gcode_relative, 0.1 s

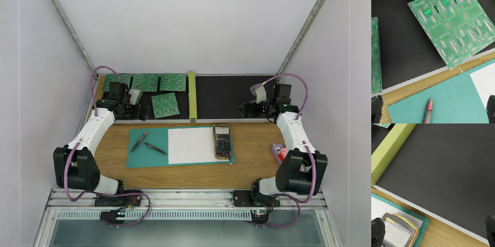R 380 -274 198, 62 43 -66, 46 -88 -14, 89. L 364 224 173, 50 -31 -81, -32 -93 15, 89. Camera -164 7 950, 51 0 -86, 0 -100 0

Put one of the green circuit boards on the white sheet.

T2 G91 G1 X0.3 Y-6.8 Z-1.5 A3.6 B-1.2 C-1.1 S88.6
